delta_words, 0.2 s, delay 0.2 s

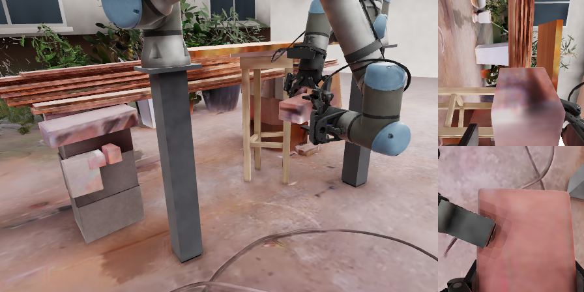R 251 226 928, -24 94 -23, -71 -1 70, 82. L 246 231 889, -40 0 92, 0 -100 0, 88. Camera 789, -2 35 94, 100 5 0

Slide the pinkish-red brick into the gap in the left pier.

R right 0 tipaway 0 close 40 L right 2 up 4 near 2 tipaway 0 close 40
